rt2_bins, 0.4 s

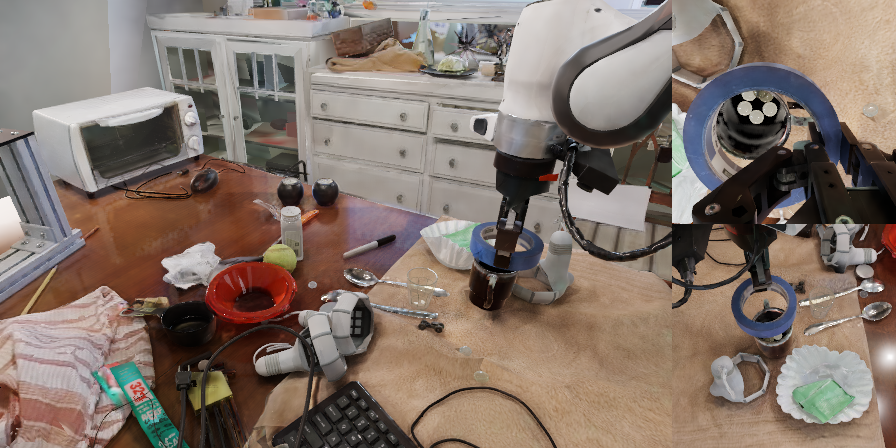R 463 -62 142, 0 1 -100, -13 99 1, 17. Camera 385 523 511, 47 -73 -50, -85 -53 -1

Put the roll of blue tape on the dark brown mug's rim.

0 129 127 126 128 128 128 255
